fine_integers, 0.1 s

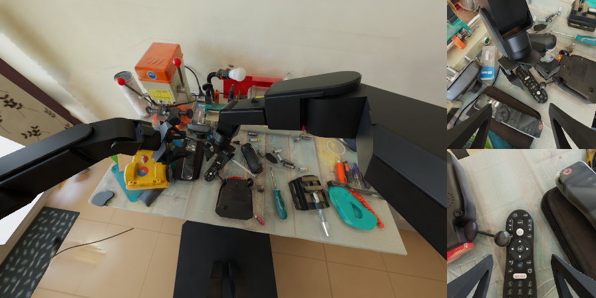R 455 54 56, -49 30 -82, 53 85 0, 65. L 450 143 205, 27 -66 -70, -92 -38 0, 66. Base. Camera 216 25 594, 49 -1 -87, 0 -100 1
45493,5386,5592,-7029,-24397,-2182,6535,44956,14302,20451,21248,-14233,8947,6590,0,0,0

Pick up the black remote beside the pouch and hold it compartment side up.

45494,5390,5594,-7029,-24399,-2183,6608,45004,14332,20497,21254,-14241,8953,6600,-2,-5,4
